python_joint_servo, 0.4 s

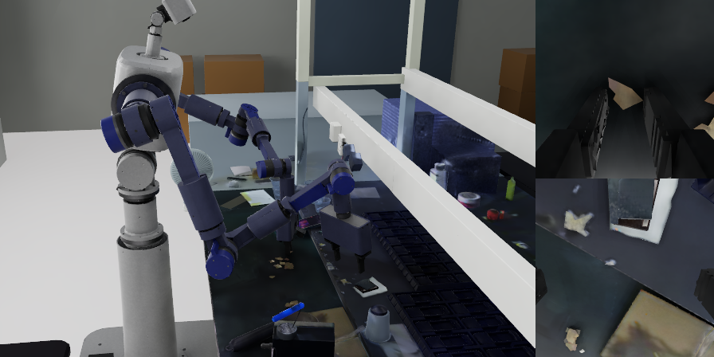R joints -60 84 100 -105 11 115 -35, 530 -358 99, 18 10 -98, 51 -86 1, 82. L joints 11 106 14 -61 -72 73 -62, 417 -42 -13, 3 -1 -100, -34 -94 0, 19. Camera 122 -1766 869, 12 93 -34, 99 -13 0
right.servo_j([-1.043, 1.459, 1.737, -1.827, 0.199, 2.006, -0.617])
right.gripper.move(0.082)
left.servo_j([0.191, 1.851, 0.236, -1.057, -1.261, 1.271, -1.075])
left.gripper.move(0.019)

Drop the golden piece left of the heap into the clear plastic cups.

left.servo_j([0.178, 1.847, 0.229, -1.074, -1.267, 1.282, -1.082])
left.gripper.move(0.000)
